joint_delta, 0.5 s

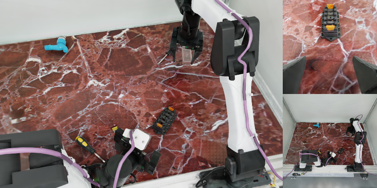R joints 2 137 127 -78 0 25, 439 -275 81, 2 -1 -100, 38 93 0, 60. L joints -82 112 26 70 -35 -9, 151 -67 42, 69 -69 -23, -71 -70 -1, 89. Camera -118 -3 724, 55 -11 -83, -19 -98 0

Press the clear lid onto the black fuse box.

R467603686533527376499 L500500500500500500501
